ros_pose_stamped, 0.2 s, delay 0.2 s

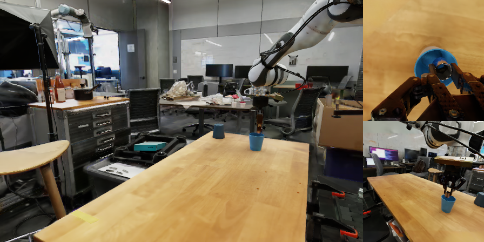R 487 -365 120, -3 -1 -100, -21 98 -1, 28. Camera 251 817 400, 50 -84 -21, -86 -51 0
pose: {position: {x: 0.4866, y: -0.3649, z: 0.1200}, orientation: {x: 0.103, y: -0.995, z: 0.004, w: 0.016}}
gripper: {position: 0.0277}

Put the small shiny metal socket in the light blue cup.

pose: {position: {x: 0.5035, y: -0.3720, z: 0.1237}, orientation: {x: 0.113, y: -0.994, z: -0.001, w: 0.003}}
gripper: {position: 0.0004}
